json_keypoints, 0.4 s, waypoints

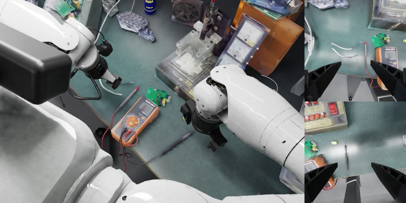R 306 -175 134, -2 2 -100, -43 -90 -1, 89. L 337 174 130, 29 -3 -96, -13 -99 -1, 89. Camera -3 -201 860, 41 24 -88, 50 -86 0
{"right": {"points": [308.7, -177.3, 254.3, 329.3, -125.3, 134.9, 282.3, -223.9, 133.8]}, "left": {"points": [302.1, 176.8, 244.7, 330.3, 119.5, 129.3, 344.1, 227.8, 130.6]}}

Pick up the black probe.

{"done": true}
